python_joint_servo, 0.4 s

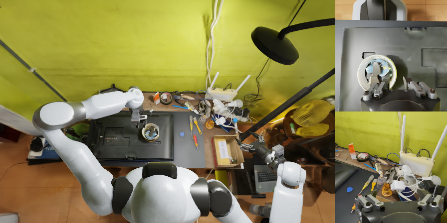R joints -131 49 110 123 51 -36 -56, 301 -435 277, 75 33 -58, 41 -91 2, 90. L joints -67 -59 111 -106 -15 -35 55, 375 139 172, -17 -1 -99, -4 100 0, 31. Camera 8 -16 1235, 41 -1 -91, 1 -100 1
right.servo_j([-2.280, 0.862, 1.918, 2.146, 0.883, -0.620, -0.976])
right.gripper.move(0.090)
left.servo_j([-1.169, -1.022, 1.930, -1.844, -0.268, -0.602, 0.967])
left.gripper.move(0.031)

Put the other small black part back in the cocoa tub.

left.servo_j([-1.184, -0.881, 1.947, -1.823, -0.203, -0.709, 1.021])
